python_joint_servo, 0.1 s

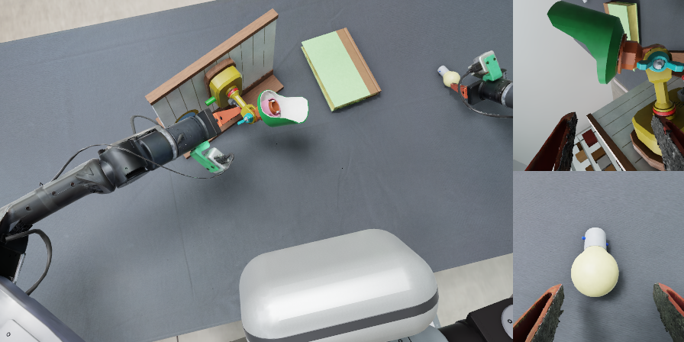R joints 11 113 -113 29 -16 -38, 522 -597 50, 70 13 -71, 23 -97 4, 60. L joints -33 136 -64 26 24 94, 493 42 278, 38 -82 -43, 18 52 -83, 51. Camera 164 69 1029, 26 -7 -96, -25 -97 0
right.servo_j([0.186, 1.979, -1.972, 0.507, -0.273, -0.671])
right.gripper.move(0.060)
left.servo_j([-0.583, 2.370, -1.113, 0.453, 0.412, 1.633])
left.gripper.move(0.051)

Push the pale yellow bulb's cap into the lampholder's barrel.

right.servo_j([0.172, 2.036, -2.053, 0.633, -0.294, -0.793])
left.gripper.move(0.050)
